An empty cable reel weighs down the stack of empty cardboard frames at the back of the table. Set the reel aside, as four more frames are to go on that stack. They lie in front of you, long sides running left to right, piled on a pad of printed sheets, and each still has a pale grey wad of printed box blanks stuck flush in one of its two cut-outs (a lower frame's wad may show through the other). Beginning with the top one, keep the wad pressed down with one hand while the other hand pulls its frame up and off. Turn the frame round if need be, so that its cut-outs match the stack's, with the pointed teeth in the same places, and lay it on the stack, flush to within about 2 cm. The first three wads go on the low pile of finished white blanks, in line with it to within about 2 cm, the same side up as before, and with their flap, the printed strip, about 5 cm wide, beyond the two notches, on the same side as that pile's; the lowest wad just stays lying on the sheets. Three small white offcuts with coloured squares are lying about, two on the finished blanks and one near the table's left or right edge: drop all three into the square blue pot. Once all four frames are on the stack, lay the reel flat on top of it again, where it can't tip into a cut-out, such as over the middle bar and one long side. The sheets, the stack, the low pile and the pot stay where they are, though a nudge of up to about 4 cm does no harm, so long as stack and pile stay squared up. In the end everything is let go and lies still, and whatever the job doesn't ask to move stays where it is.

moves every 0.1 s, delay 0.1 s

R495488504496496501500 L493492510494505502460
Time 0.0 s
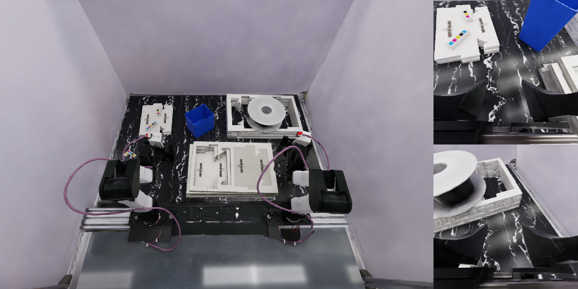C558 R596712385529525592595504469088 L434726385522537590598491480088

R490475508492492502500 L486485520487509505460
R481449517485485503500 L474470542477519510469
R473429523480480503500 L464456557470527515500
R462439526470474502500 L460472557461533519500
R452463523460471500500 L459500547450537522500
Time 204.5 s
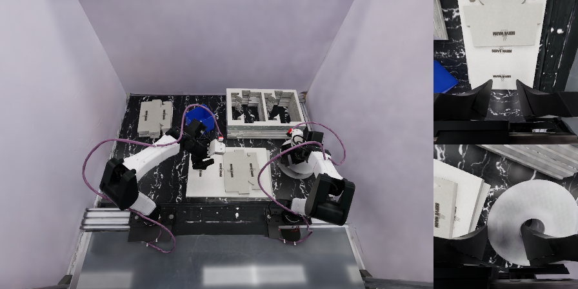C558 R589718367479581554594502534078 L488704352555583500501499400060

R502453506504500498490
R502466505504500498490
R501477503503500499490
R501484503503500499490
R502483506504500498490
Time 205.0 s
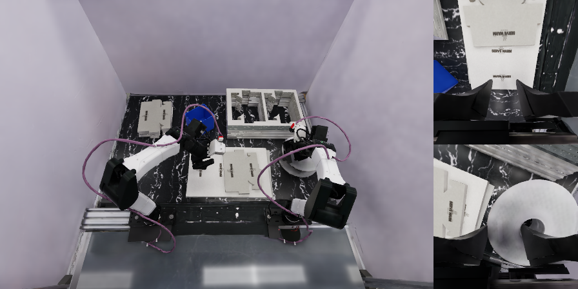C558 R589710366478582552594503534078 L488704352555583500501499400060

R503482509505500498490
R504482510506500498490
R504483510506500498490
R503488507505500498490
R502494504503500499490
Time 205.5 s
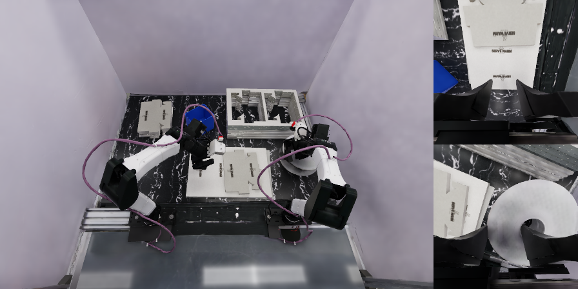C558 R589707367478581554594502534078 L488704352555583500501499400060

R501498502
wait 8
R491491501
R481482499
R462464497
R448450492
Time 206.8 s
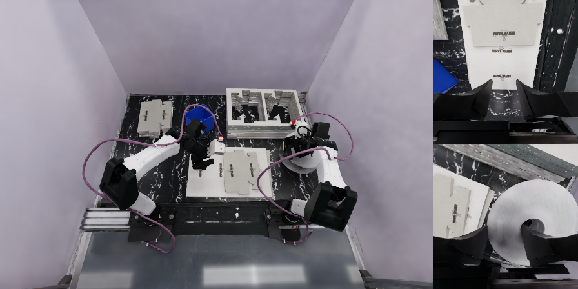C558 R587703369478580557594501535078 L488704352555583500501499400060

R441444491497503499490
R443445491495506499490
R450456505492508499490
R457466520490510498490
R471483544490510497490
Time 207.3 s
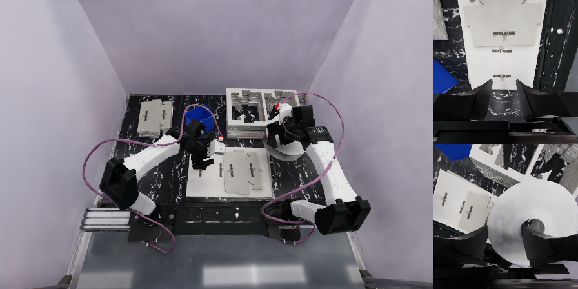C558 R561677372472575560591501542078 L488704352555583500501499400060

R480494559491510496490
R491503568493508495490
R495505573495506495490
R498506575496504496490
R501506575497504496490
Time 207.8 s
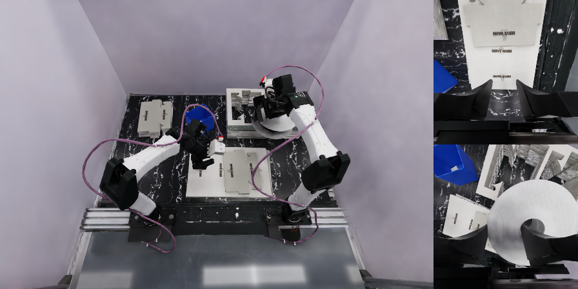C558 R551671400474578557593503537078 L488704352555583500501499400060

R503514567496504496490
R503523556496502496490
R502536529494501496490
R504543509493500496490
R505540497494500496490
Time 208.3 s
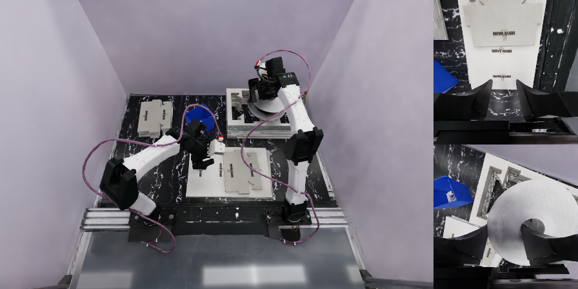C558 R550677426476578558594503534078 L488704352555583500501499400060

R504531498498500497490
R504516501502500497490
R503505502505500498490
R503504499503500498490
R503505498
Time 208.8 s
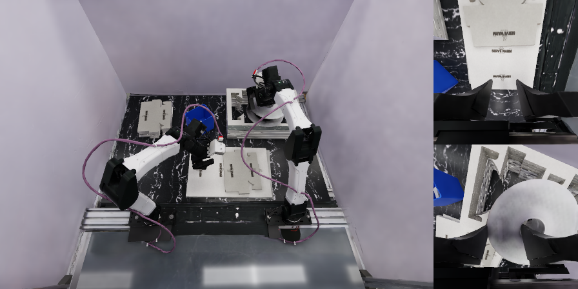C558 R550688426478581554594504534078 L488704352555583500501499400060

R503504498
R503504497
R503504496
R503504496
R503504495
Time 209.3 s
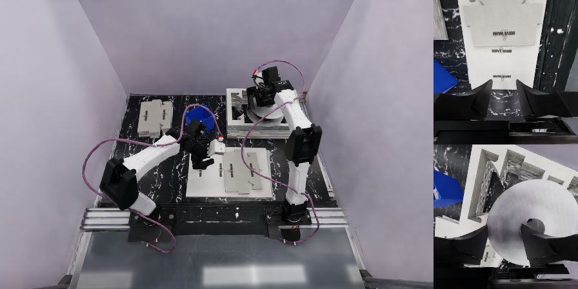C558 R550688427478580555594503534078 L488704352555583500501499400060

R503504495
R503503495
R502503496
R502502496
R501502496
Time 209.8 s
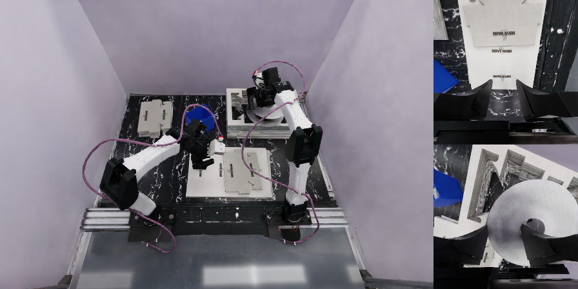C558 R550689426477580556594503534078 L488704352555583500501499400060

R501502496
R501502496
R501502496
R501502497
R501502497
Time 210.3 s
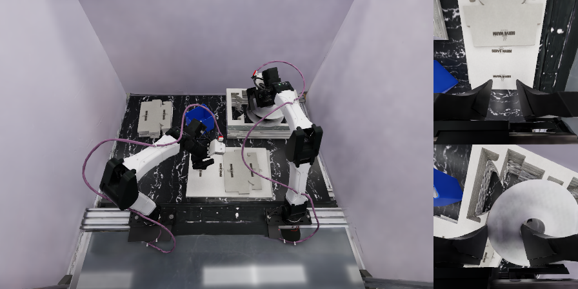C558 R550689426478580556594502535078 L488704352555583500501499400060

R501502497
R501502497
R501502497
R500501497
R500501497
R501501497
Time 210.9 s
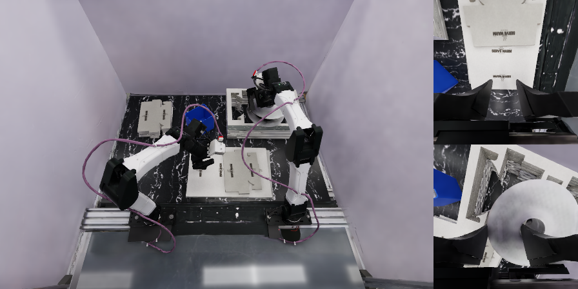C558 R550689426478580556594501535078 L488704352555583500501499400060

R500501498
R500501498
R499500498
hold
R499500498499500501514
R499500499499500501511
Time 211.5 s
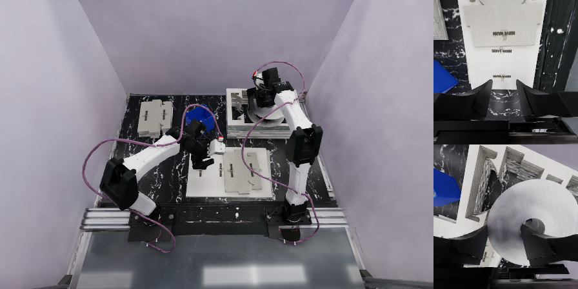C558 R551689426479581555594501534078 L488704352555583500501499400060

R499500499499500501510
R498498503
R497497506503499501500
R497497506503499501500
R497497506503499501500
R498492505503499501500
R499487504504499501500
R500478502505500501500
R500469500506500501500
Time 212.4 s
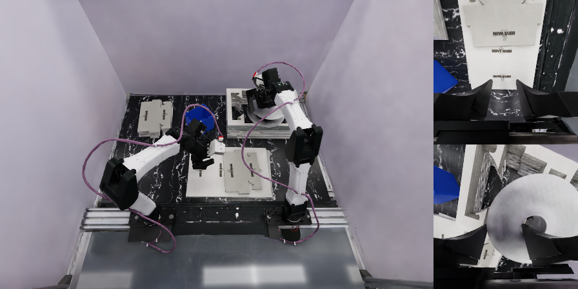C558 R551690424480582553594502534087 L488704352555583500501499400060

R501461497506500501500
R502456495506500501500
R502457483505500500500
R502461471503500500500
R502468457
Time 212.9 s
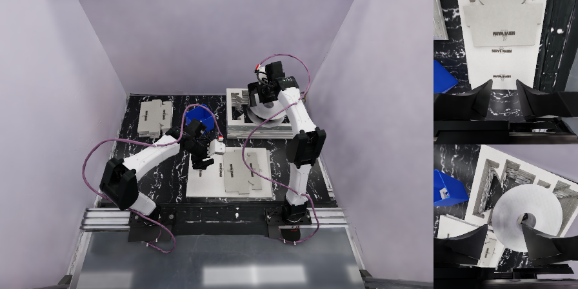C558 R551677423478578559594500534087 L488704352555583500501499400060

R502473450
R499482453
R498489460
R499497473497500498500
R501505481496501498500
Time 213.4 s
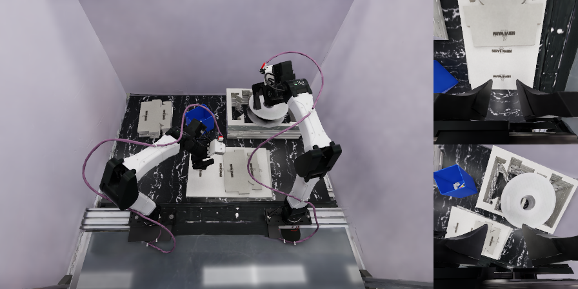C558 R551663407476575562594501535087 L488704352555583500501499400060

R501508490496501498500
R501510494496501498500
R501508497497500498500
R500508498497500498500
R500507499
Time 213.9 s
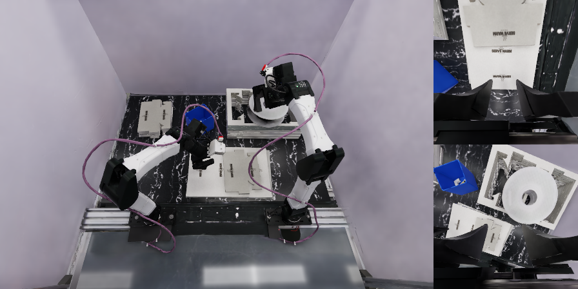C558 R551663404477576561594501534087 L488704352555583500501499400060

R500507499
R500506500
R500506501
R500505501
R500505502
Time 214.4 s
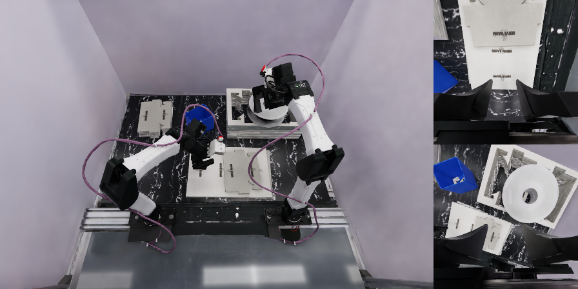C558 R551663403478577560594501534087 L488704352555583500501499400060

R500505502
R500505502
R500504502
R500504502
R500503501
hold
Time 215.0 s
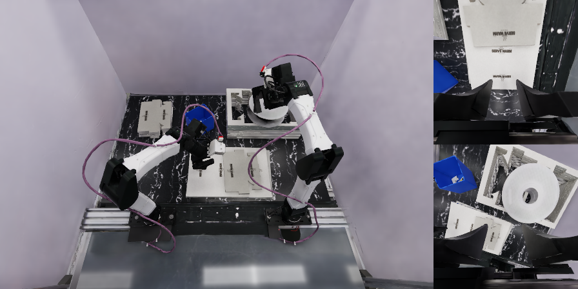C558 R551665403478578559594500534087 L488704352555583500501499400060

hold
hold
L508508500
L515515500
L530529500
L541542498
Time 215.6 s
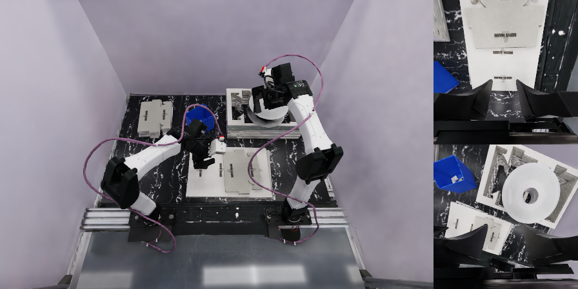C558 R551665403478578559594501534087 L490705353556583500501500400060

L541549497499500502500
L536550498
L523540502
L514532502502498499500
L506526501
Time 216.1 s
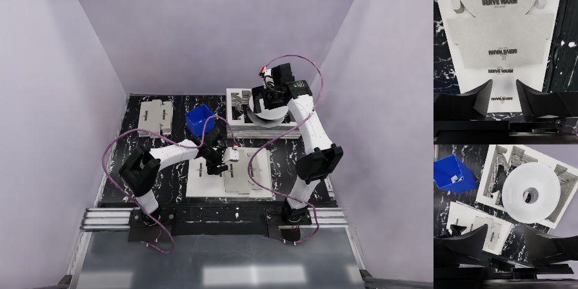C558 R551665403478578559594501534087 L503721352554584498499498400060

L503523499
L501519498
L500516496
L501512495
L501511494
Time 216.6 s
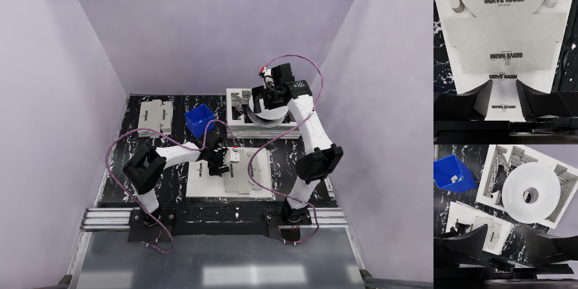C558 R551665403478578559594501534087 L505726353556583500500500400060

L505510494
L509510494
L515508495
L521504498
L525498502
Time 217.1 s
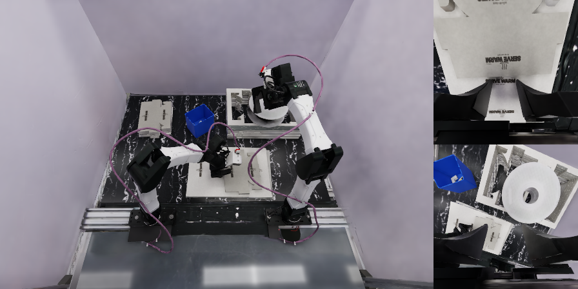C558 R551665403478578559594501534087 L508729351554584498499498400060

L526496503
L521497501
L518498500
L512498499
L509497500
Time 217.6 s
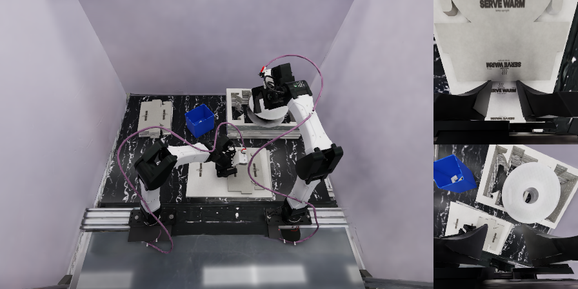C558 R551665403478578559594501534087 L514729352554584499500499400060

L507497499
L507497499
L507497499
L507497499
L506497499
L504498500
L503498500
